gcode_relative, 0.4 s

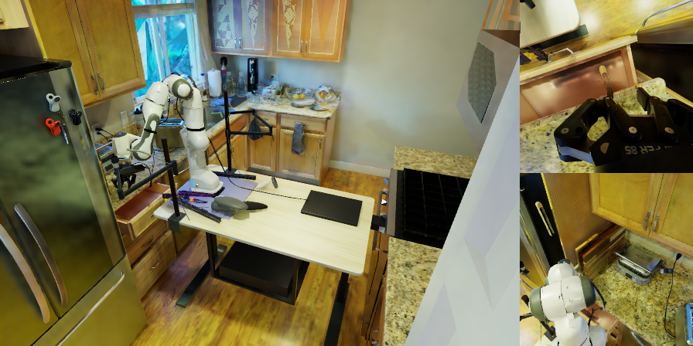R 261 364 99, 7 11 -99, 31 94 12, 39. Camera -1023 1468 1090, 32 -80 -50, -93 -38 0

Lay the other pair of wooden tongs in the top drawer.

G91 G1 X3.1 Y9.2 Z93.7 A9.7 B9.4 C-8.6 S39.6
